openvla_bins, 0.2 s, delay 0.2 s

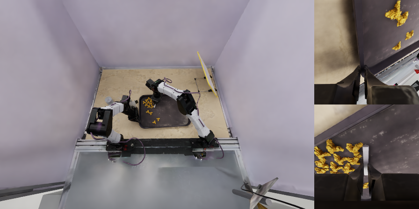R -10 -13 1067, 4 35 94, 92 35 -17, 8. L -142 128 989, 52 37 77, 85 -29 -44, 8. Camera 962, 0 -45 -89

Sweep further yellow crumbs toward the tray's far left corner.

127 118 116 134 124 129 0 128 128 128 128 128 128 0
